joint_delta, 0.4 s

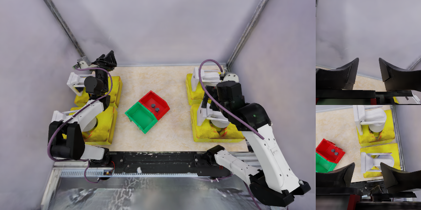R joints 24 53 75 -64 24 22, 224 -269 295, 78 -9 -62, -14 -99 -2, 83. L joints -8 83 51 60 -10 -28, 458 253 386, 89 6 46, -20 -85 49, 63. Camera -111 -23 857, 49 3 -87, 0 -100 -3

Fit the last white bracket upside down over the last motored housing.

R507494493501498506501 L500500500500500500501
